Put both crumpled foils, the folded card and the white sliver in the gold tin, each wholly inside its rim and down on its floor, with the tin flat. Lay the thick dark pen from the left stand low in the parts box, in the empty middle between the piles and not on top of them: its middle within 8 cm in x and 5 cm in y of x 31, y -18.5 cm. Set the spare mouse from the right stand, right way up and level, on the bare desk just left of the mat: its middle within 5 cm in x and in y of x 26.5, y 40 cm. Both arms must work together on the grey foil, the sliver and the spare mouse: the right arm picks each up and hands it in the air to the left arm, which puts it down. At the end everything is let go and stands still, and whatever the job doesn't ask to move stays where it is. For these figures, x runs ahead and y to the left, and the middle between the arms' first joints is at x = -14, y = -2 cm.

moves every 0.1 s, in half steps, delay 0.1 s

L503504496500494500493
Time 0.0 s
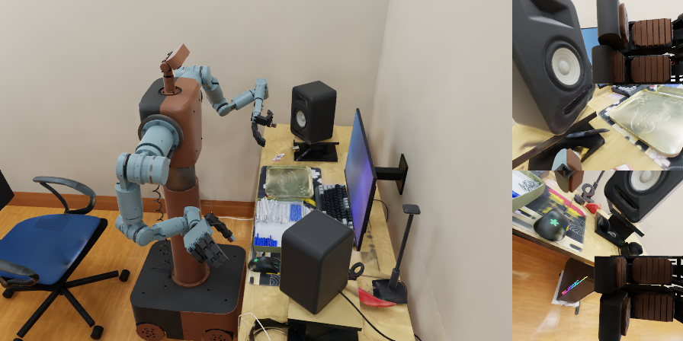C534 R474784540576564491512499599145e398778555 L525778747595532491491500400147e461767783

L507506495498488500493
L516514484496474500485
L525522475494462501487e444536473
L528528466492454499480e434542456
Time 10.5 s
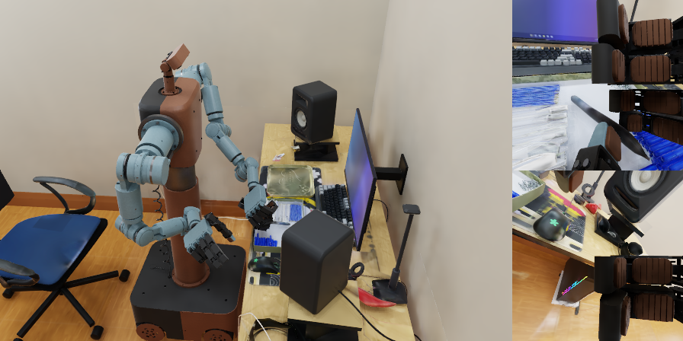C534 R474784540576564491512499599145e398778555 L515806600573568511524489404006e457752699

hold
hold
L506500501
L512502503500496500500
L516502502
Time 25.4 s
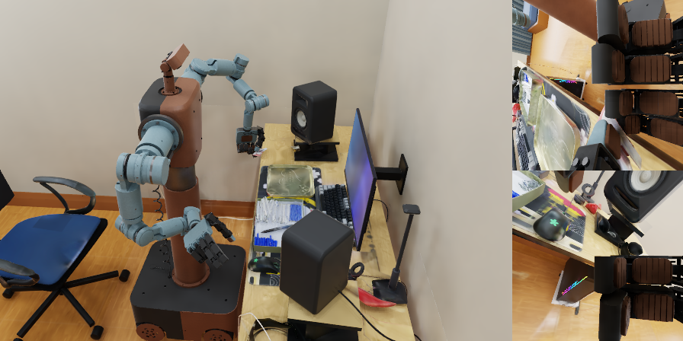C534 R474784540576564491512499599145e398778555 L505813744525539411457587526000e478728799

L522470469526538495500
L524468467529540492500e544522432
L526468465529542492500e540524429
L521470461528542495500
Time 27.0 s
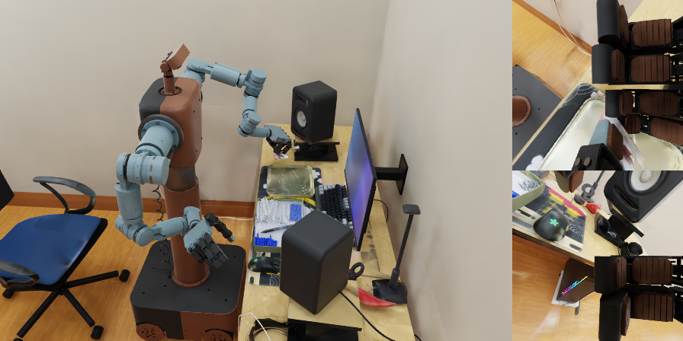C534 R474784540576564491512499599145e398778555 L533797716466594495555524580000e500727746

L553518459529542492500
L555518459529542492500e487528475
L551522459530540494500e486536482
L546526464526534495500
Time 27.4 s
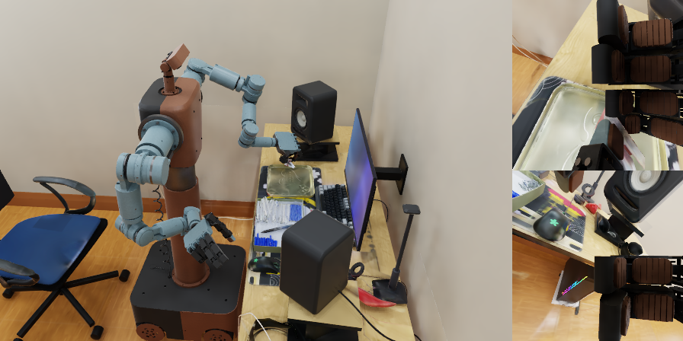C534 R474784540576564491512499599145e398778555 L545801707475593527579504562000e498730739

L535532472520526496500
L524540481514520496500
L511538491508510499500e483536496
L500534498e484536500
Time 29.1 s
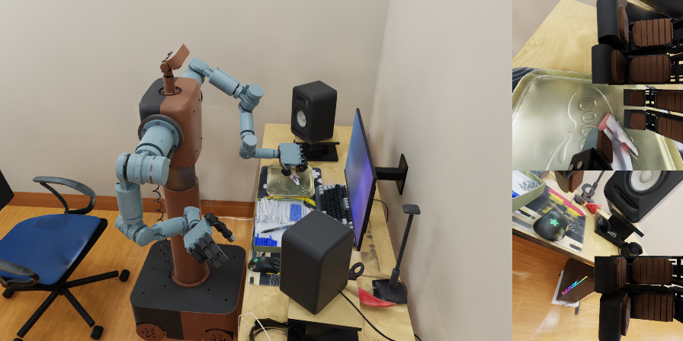C534 R474784540576564491512499599145e398778555 L549808702483589541588495547033e494737737

L481434527477490491512e511490557
L481464527470486490508
L477478529468482488511
L473482529464482486508
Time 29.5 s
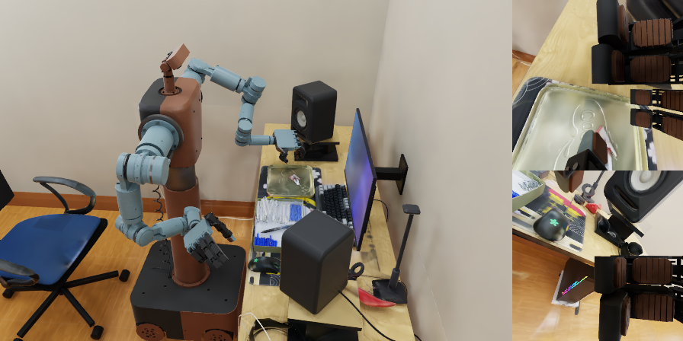C534 R474784540576564491512499599145e398778555 L545795707488597522583498556049e497735747

L470486532460480485512e484536546
L470488534458478483509e478544547
L466492536458476483512
L468488536458478483509
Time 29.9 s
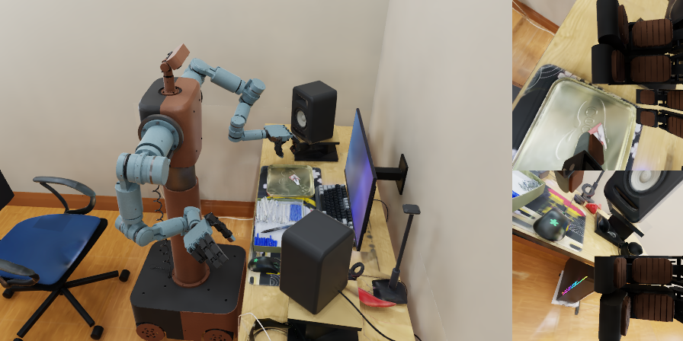C534 R474784540576564491512499599145e398778555 L539791713500599489574507567063e494741756

L468488534458478485512
L470490534458478485509
L472490532458480485512e462542537
L474492531460480485509e458544535
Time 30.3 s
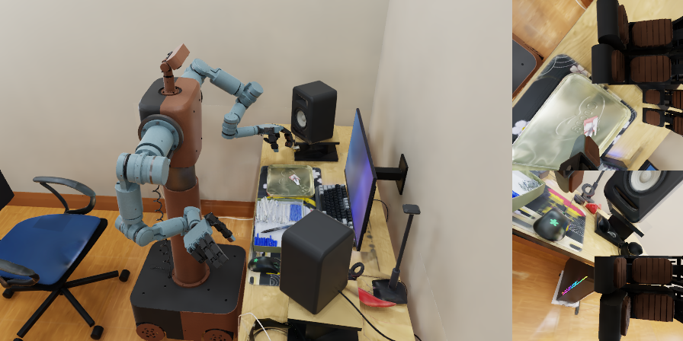C534 R474784540576564491512499599145e398778555 L533788720517589458564523574077e489747763

L475494529460478485512
L479494527462480487509
L481494527462480487512
L483494528462480487509e447540527
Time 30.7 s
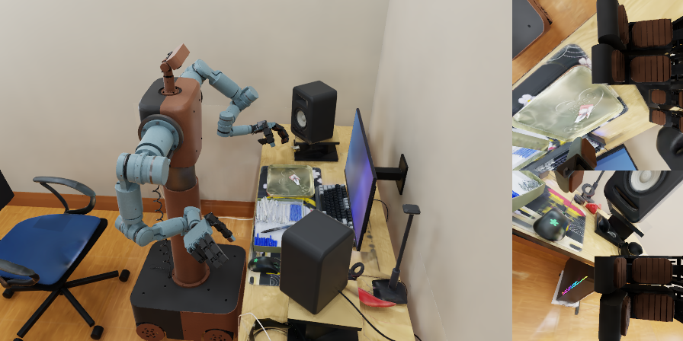C534 R474784540576564491512499599145e398778555 L529786726535569437556539573092e481754769

L485494528456478483514e437546528
L484496534449472482511
L490498530452474484515
L495498527454476484511
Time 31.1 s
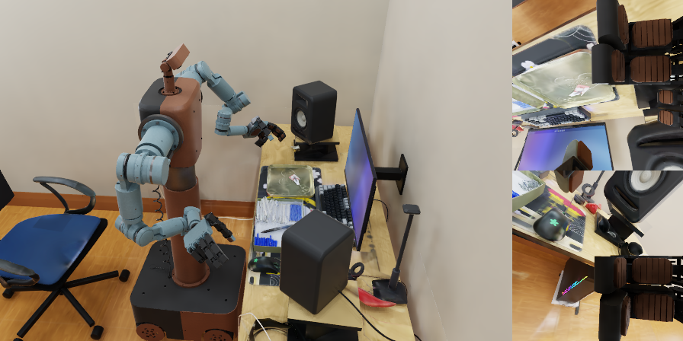C534 R474784540576564491512499599145e398778555 L527783732555538426550557566108e470762773

L501502524456476483514e447530509
L505502522458478485510e450528502
L506504519460480487512
L510504517464482486508
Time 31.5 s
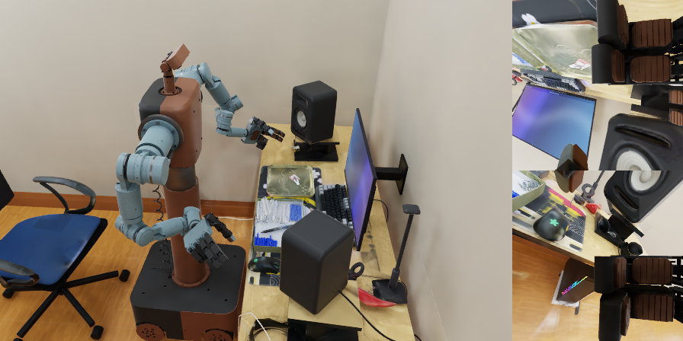C534 R474784540576564491512499599145e398778555 L527783737571504429548571552126e461767775

L510504515470484490510
L510504515473486491507
L528514519470486490510
L545524525470484488508
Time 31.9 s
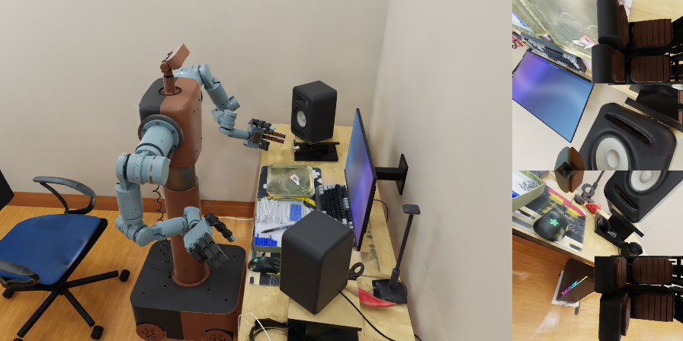C534 R474784540576564491512499599145e398778555 L531783740578481440549578539138e457769775

L541522521485490494500
L532518512
L517508506
L504502501
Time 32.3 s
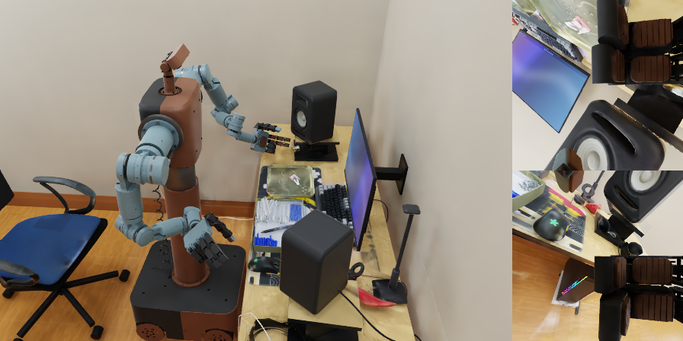C534 R474784540576564491512499599145e398778555 L538788743580473447550580534142e457769775

hold
hold
L510500501
L522498499
L536496500
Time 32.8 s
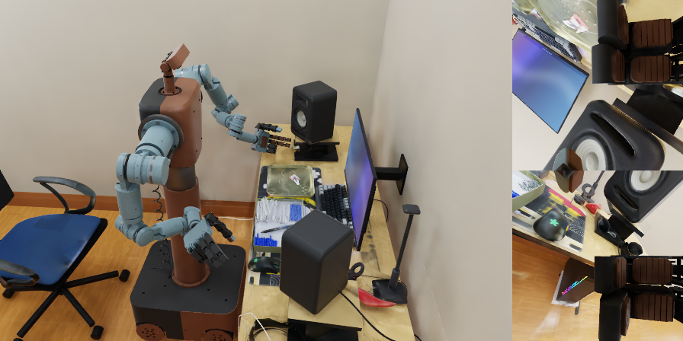C534 R474784540576564491512499599145e398778555 L539788744580473447550580534142e458769775

L544498499
L546498498
L544500499
L534500500
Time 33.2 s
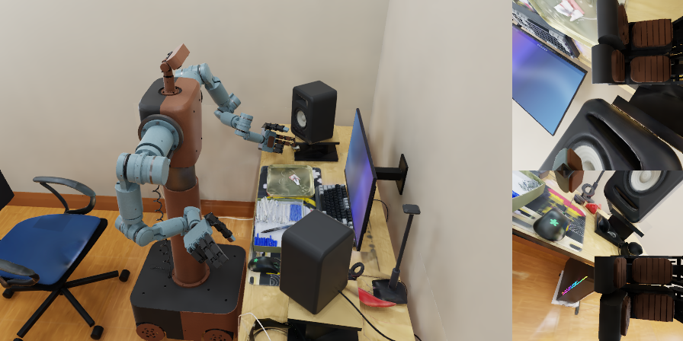C534 R474784540576564491512499599145e398778555 L548788743580473447550580534143e462768773

L528500501
L514504500
L504510501
L500512500
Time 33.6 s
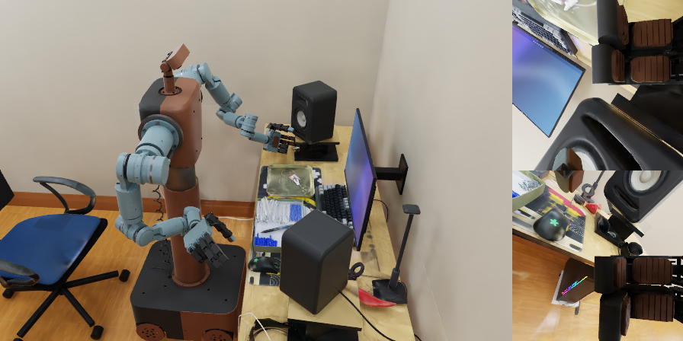C534 R474784540576564491512499599145e398778555 L553788743580473447550580534143e464768771

L500512500
L500508500
hold
hold
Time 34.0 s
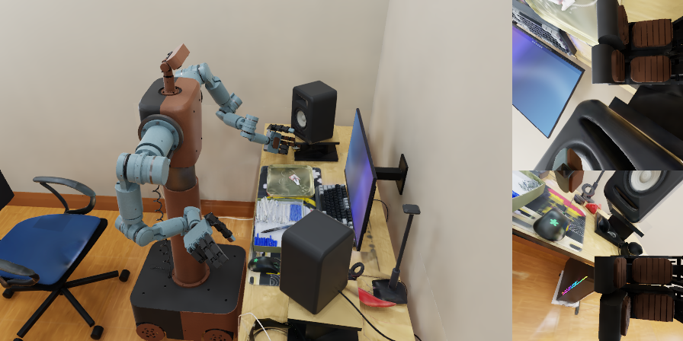C534 R474784540576564491512499599145e398778555 L554790743580472447550579534143e464768771

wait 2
L500504500
L500506500
L500504500
L500500500
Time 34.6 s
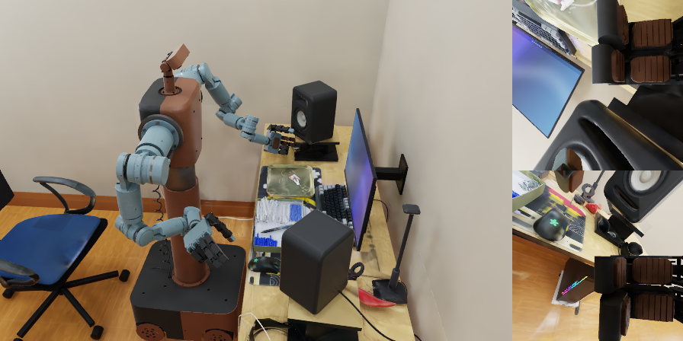C534 R474784540576564491512499599145e398778555 L554790743580472447551579534143e463768771

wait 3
L488504499502504504500
L475506497507510505500
L464506498510520513500
L458506501513528523500
